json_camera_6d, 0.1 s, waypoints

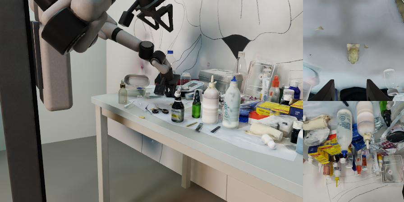R 35 -232 962, 50 72 48, -44 -27 86, 89. L 86 -33 1411, 18 76 62, -90 -12 41, 28. Camera 401, 1 -96 -27
{"right": {"position": [0.035, -0.232, 0.962], "rotation": [-0.750, 0.636, -0.182, -0.439, -0.272, 0.856], "gripper": 0.089}, "left": {"position": [0.086, -0.033, 1.411], "rotation": [-0.391, 0.633, -0.668, -0.903, -0.121, 0.413], "gripper": 0.028}}

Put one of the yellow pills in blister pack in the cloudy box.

{"right": {"position": [0.035, -0.232, 0.962], "rotation": [-0.750, 0.636, -0.182, -0.439, -0.272, 0.856], "gripper": 0.089}, "left": {"position": [0.085, -0.031, 1.412], "rotation": [-0.392, 0.633, -0.667, -0.903, -0.126, 0.411], "gripper": 0.028}}
